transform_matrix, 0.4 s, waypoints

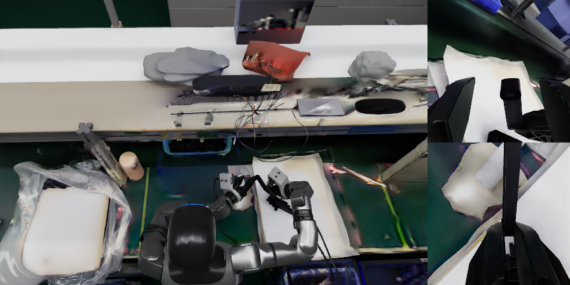R 263 -269 122, 32 52 -79, 74 -66 -14, 7. L 291 -183 178, 74 -64 -19, -36 -62 70, 49. Camera -96 -29 1101, 51 -3 -86, -4 -100 1
right matrix: 0.593 0.738 0.321 0.263 0.540 -0.660 0.522 -0.269 0.597 -0.136 -0.790 0.122; gripper: 0.007
left matrix: 0.566 -0.362 0.741 0.291 0.448 -0.620 -0.645 -0.183 0.693 0.696 -0.188 0.178; gripper: 0.049

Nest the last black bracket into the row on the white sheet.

right matrix: 0.579 0.811 0.081 0.192 0.798 -0.584 0.146 -0.340 0.166 -0.020 -0.986 0.096; gripper: 0.000
left matrix: 0.566 -0.362 0.741 0.291 0.448 -0.620 -0.645 -0.183 0.692 0.696 -0.189 0.178; gripper: 0.050
